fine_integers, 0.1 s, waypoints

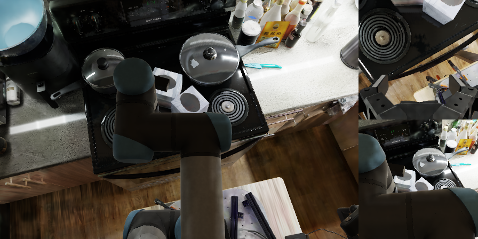R 333 8 329, 4 0 -100, -64 -77 -2, 85. Camera 63 24 1038, 32 -14 -94, -39 -92 0
33288,801,32883,-29435,10613,-533,8496

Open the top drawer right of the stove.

33236,198,32681,-29435,10613,-533,4500
